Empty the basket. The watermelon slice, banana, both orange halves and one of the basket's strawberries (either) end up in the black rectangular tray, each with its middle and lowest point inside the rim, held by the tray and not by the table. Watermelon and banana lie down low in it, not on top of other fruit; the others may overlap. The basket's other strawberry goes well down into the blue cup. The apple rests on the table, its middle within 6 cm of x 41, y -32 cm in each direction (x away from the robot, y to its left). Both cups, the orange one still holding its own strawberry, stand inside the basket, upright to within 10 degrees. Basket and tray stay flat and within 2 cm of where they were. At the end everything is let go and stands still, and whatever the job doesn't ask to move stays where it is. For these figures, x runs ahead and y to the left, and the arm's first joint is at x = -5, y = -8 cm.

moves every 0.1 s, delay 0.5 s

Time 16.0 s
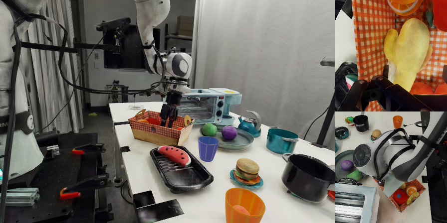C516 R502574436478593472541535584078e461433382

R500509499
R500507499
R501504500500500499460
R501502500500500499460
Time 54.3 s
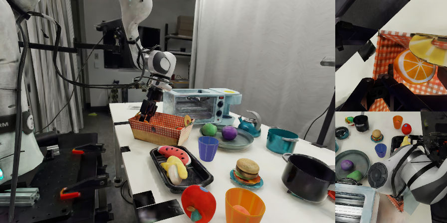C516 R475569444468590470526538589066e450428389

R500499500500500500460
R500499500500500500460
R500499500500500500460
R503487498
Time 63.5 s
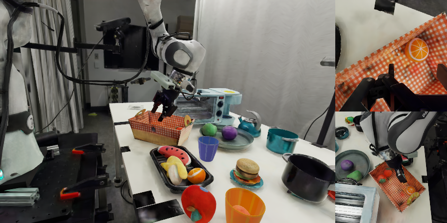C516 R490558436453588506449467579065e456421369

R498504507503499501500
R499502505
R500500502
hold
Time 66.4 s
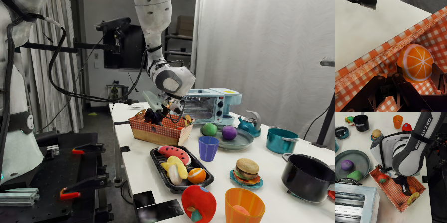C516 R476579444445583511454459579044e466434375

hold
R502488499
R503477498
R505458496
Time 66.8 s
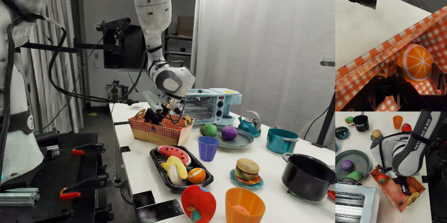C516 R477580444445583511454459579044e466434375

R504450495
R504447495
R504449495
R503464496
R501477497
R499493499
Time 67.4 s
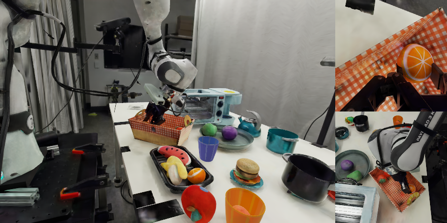C516 R479569444445583511454459579044e462428373

R499497499
R499498499
R499498499
hold
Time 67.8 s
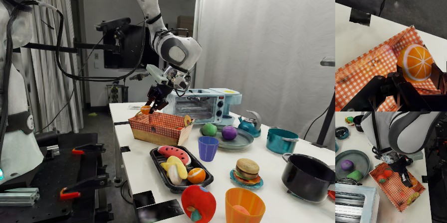C516 R481551443445583511454459579044e454419368

hold
hold
hold
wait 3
R504500491497505499490
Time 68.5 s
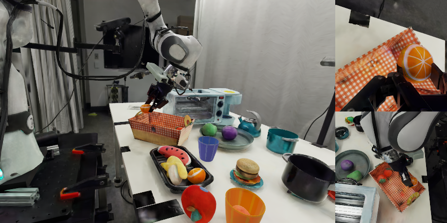C516 R480550443445583511454459579043e453418368

R507500483495510498490
R510500472494512497490
R510501469494513498490
R512502467494514497490
R513502468494515497490
R511503470493516496490
R509505473492517497490
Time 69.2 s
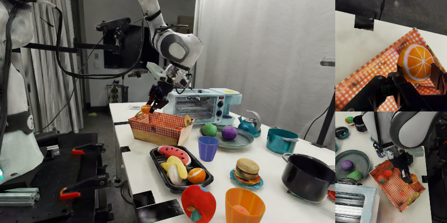C516 R482550438447584512461464585043e451416366

R508507478493518496490
R508508481494518496490
R508509481494518496490
R508510480494518497490
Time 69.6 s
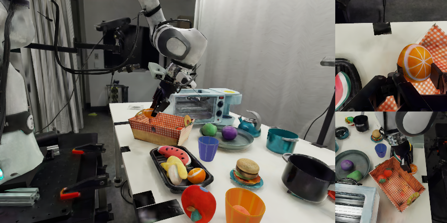C516 R487550424453587514480474594043e446412362

R511511476495518497490
R512512473497518496490
R513512470497517496463
R513513470497516497469
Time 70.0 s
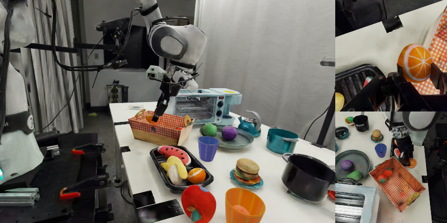C516 R491553415462591516505485599042e442410360

R513512473497516497475
R500500500500500500481
R500500500500500500488
R503498503500504500500
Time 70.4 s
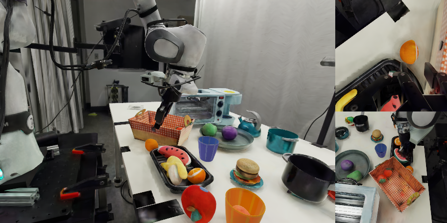C516 R495558404470594518530491595028e441409358

R505502491
R499502498
R501500505
R501500502
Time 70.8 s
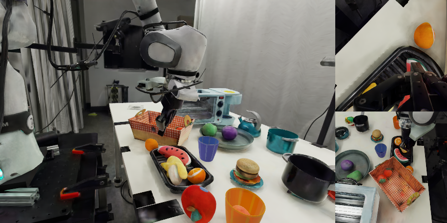C516 R497560397475595519542493591001e442409357

hold
hold
hold
hold
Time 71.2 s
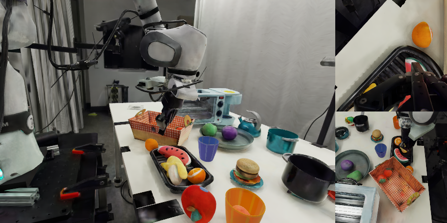C516 R498560396476595520544492589000e442409357

R498501502499505500540
R496501504499510500540
R493502506499515500540
R491501507499518499540
R490500507498519499540
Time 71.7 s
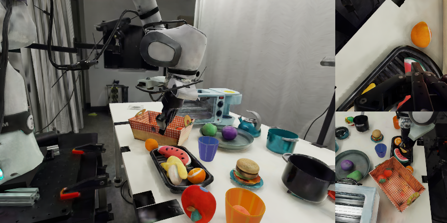C516 R498560396476595520545492589000e441409357

R490501508498519499533
R491501508499519499523
R492501507499519499514
R490501507498519499500
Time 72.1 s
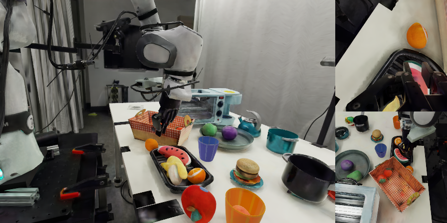C516 R497561398479595523559494580028e441409357

R490500508498519499500
R494500505499511499500
R495500503499509499500
R497500503500512500500
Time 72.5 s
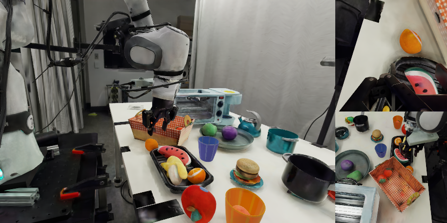C516 R494562401487596526579495561063e437407359

R494500505499513499500
R493500506499512499500
R494500505499512499500
R495500503499509500500
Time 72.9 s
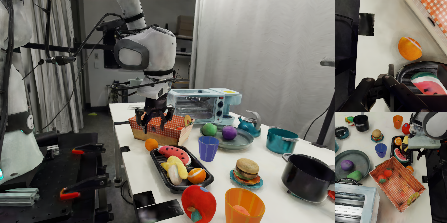C516 R491563404493596526591495542066e435407361

R497500501499505500500
R498499501500503500500
R499499499
hold
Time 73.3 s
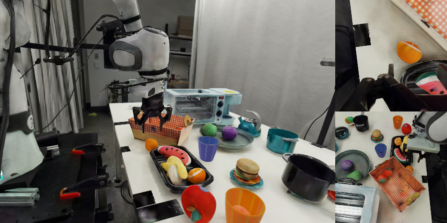C516 R489563406498597526597495525066e434407362

hold
hold
hold
hold
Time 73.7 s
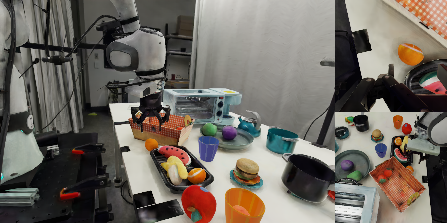C516 R488563407500597526598496518066e434407363

hold
hold
R502515504
R503528508
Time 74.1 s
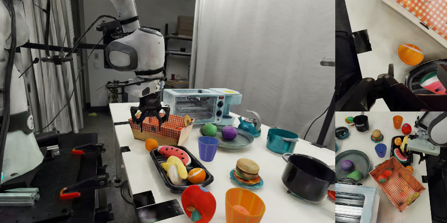C516 R488563406500597526598495518066e434407363

R504533509
R505527507
R503517506
R501516506
R501514504
R501511503
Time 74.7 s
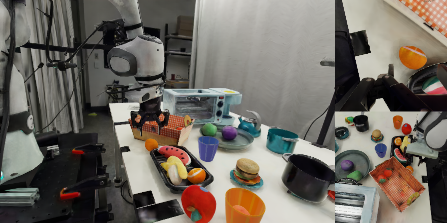C516 R488570408500597525598496518066e440410365

R501509502
R501509503
R501509503
R501506502
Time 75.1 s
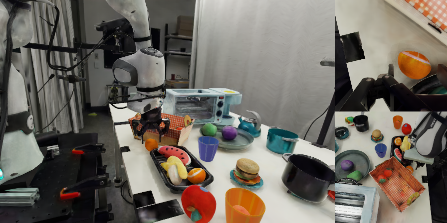C516 R488577410500597526598495518066e451416367

R500506501
R501507502
R500506502500500500460
R501504501500500500460
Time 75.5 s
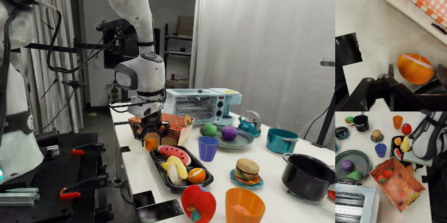C516 R489580411500597526598495518066e455420367

R500501500500500500460
R500501500500500500460
R500501500500500500460
R500501500500500500460
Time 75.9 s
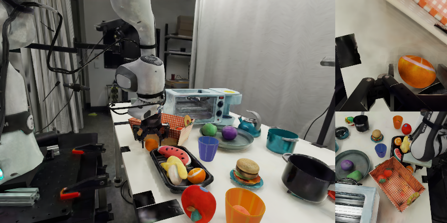C516 R489583412500597526598495518064e458422366

R501490497500500500460
R501479494
R502462490
R502455488
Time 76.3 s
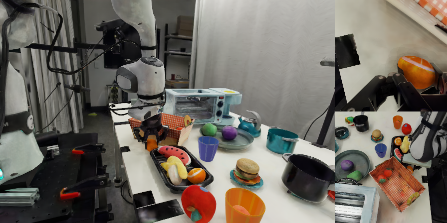C516 R489583412500597526598495518042e458422366

R502466489
R501480492
R501495496
hold
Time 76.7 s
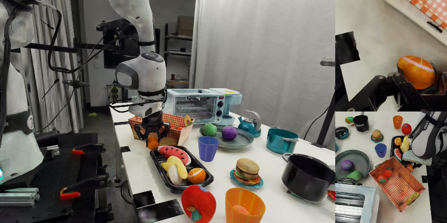C516 R490578410501597526598495518042e452418366

hold
hold
hold
R507500487495500499490
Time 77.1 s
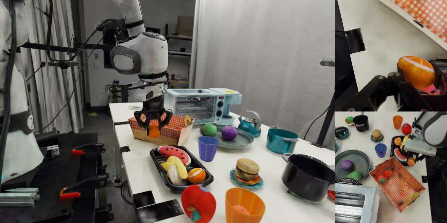C516 R491565407500597526598495518042e438408364

R515502474491500498490
R516502470490500498490
R516499471490499498490
R518495471489499497490
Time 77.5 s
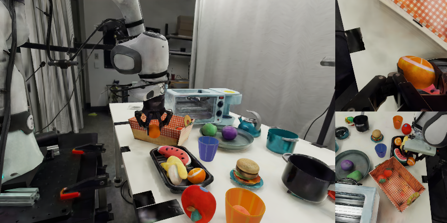C516 R491565407500597526598495518042e437408364

R515494473490500498490
R508507485495500499490
R503517495
R503523499
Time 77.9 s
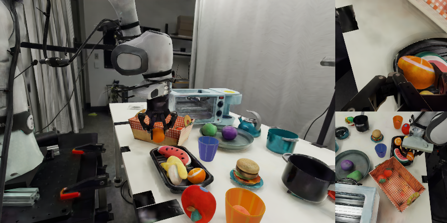C516 R496566397503599515598495519042e437408363

R504518498
R503511499
R502509500
R501509500
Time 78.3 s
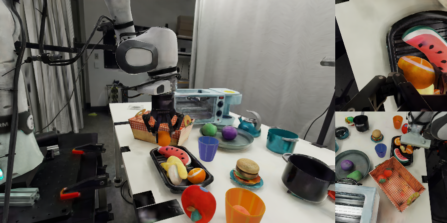C516 R501566388504600505598495520042e437408363

R502509500
R501509500
R501509501
R501507501
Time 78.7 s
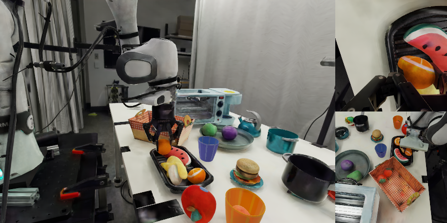C516 R501572388505600505598495520042e444412366

R502504501500500500522
R502501501500500500522
R501501501500500500522
R500502500500500500514
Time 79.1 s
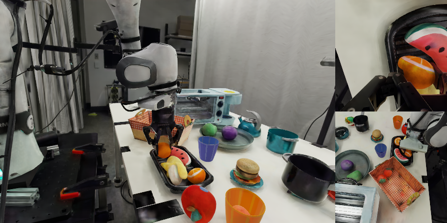C516 R501575387505600505598495520042e446414366

hold
hold
hold
hold
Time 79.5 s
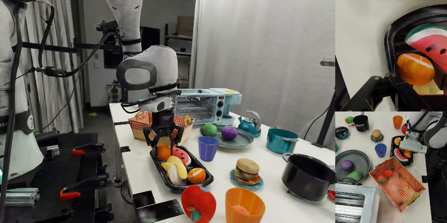C516 R501576388505600505598494520055e448415367

hold
hold
hold
hold
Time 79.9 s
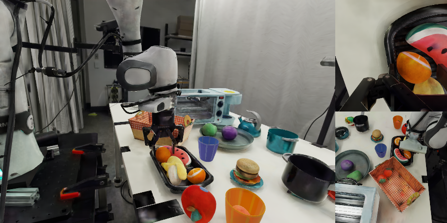C516 R501577388505600505598494520064e447414367

R500485500
R499470500
R499464511501499497500
R499471522502497493500
R501484530503497491500
R503487531503498491500
R504485531503498492500
R503484532502497492500
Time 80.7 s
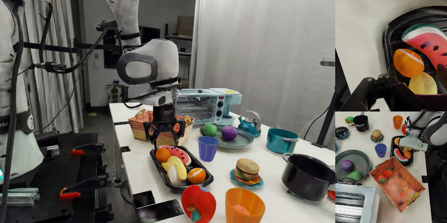C516 R502570388506600505598493520064e443412366

R503485531502498493500
R504484531502498493500
R505487531502498493500
R505489533502498492500
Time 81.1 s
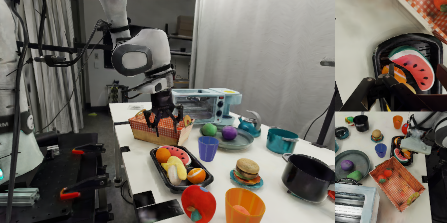C516 R504562401518598510595480524064e435408366

R505493533502498492500
R505501531502497491500
R505507526502498492500
R504510521501499493500
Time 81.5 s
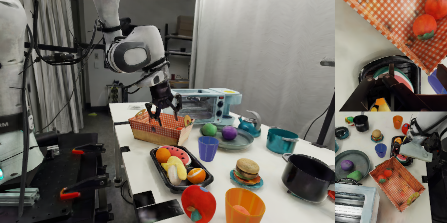C516 R506556414528595514591469527064e431408371

R502507520501499494500
R501503515501499496500
R502505507501499497500
R503506505
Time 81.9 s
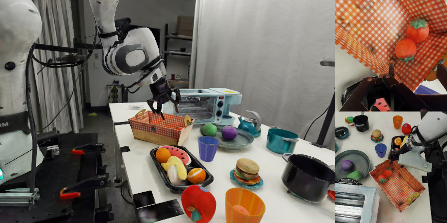C516 R508554427538591518586458529064e428411380

R501506507501499498500
R500506507
R500505506501500498500
R500505505
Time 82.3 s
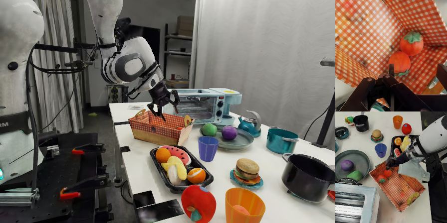C516 R509557434545587520582451531064e427416390

R501505506500500498500
R500503504
R500501502
hold
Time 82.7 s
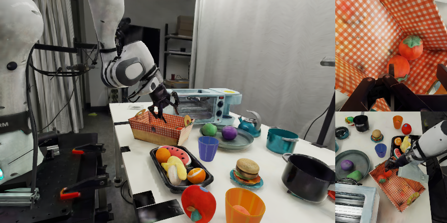C516 R509559437546586521580449531064e429419393

hold
hold
hold
hold
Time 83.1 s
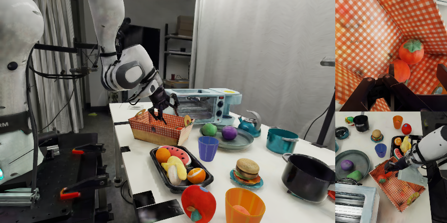C516 R510561438548585521579447532064e429421396

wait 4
R507512504501502498500
R515524508501503495500
R518529510501504494500
R515525509500503497500
R511515508
R511513505
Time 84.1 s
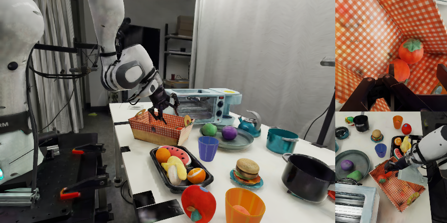C516 R510561438548585521579447531064e429422397

R509513503
R506512503
R504508504
R505508503
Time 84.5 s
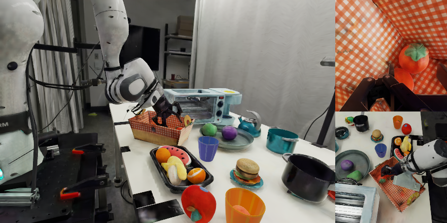C516 R515571441554582520577443527064e431433406

R505508502
R504507502
R503507502
R504507503
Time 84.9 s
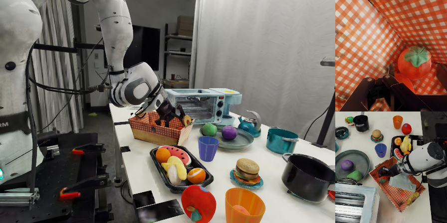C516 R518575442553582519578443527064e434436408

R504506502501500499460
R502504501501500499460
R500502500500500499460
R500501501500500500460
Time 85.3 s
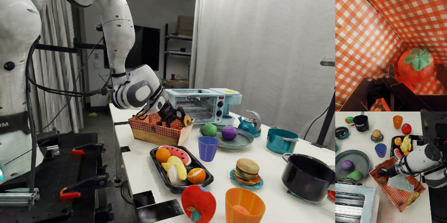C516 R520577443553582519578443528064e436439409

R500501501500500500460
R500502500500500500460
R500501500500500500460
hold
